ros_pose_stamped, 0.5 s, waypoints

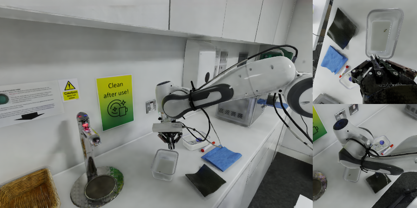R 635 176 85, -11 -11 -99, 77 61 -16, 8. Camera 165 658 555, 74 -59 -33, -62 -78 1
pose: {position: {x: 0.6354, y: 0.1760, z: 0.0852}, orientation: {x: -0.434, y: -0.898, z: 0.074, w: 0.028}}
gripper: {position: 0.0081}

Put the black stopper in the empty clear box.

pose: {position: {x: 0.6529, y: -0.0079, z: 0.0866}, orientation: {x: -0.499, y: -0.862, z: 0.073, w: 0.045}}
gripper: {position: 0.0002}
